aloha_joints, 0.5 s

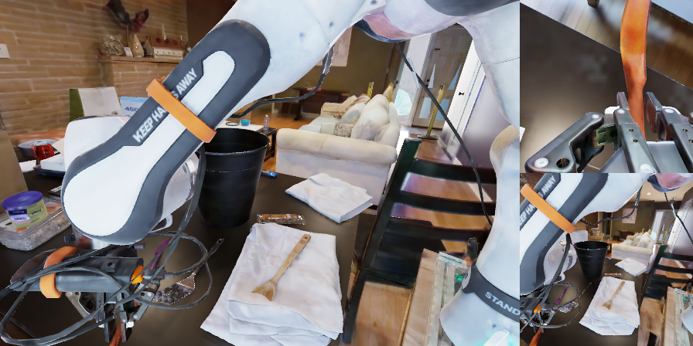R joints 27 37 9 -104 9 140 80, 504 410 72, -12 16 -98, 78 62 1, 23. Camera 166 502 487, 53 -75 -40, -80 -59 4
[0.478, 0.639, 0.164, -1.820, 0.153, 2.441, 1.396, 0.26]

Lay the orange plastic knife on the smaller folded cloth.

[0.479, 0.615, 0.165, -1.824, 0.152, 2.417, 1.413, 0.01]
